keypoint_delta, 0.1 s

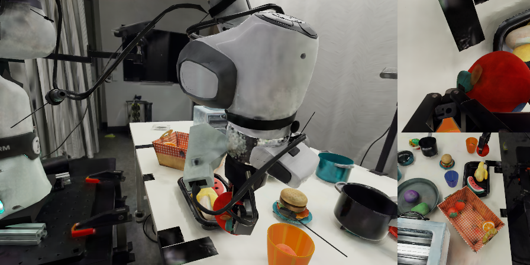R 83 264 348, -3 95 32, 2 -32 95, 70. Camera 349, 1 27 96, 100 -5 0

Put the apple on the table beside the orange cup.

R503519485502488539502513462
